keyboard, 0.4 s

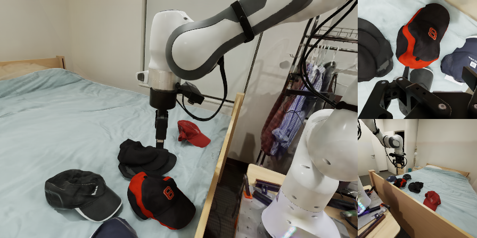R -28 303 475, -1 100 -3, 9 -3 -100, 87. Camera 589, 4 43 90, 99 -10 0

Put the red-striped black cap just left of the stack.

> f2
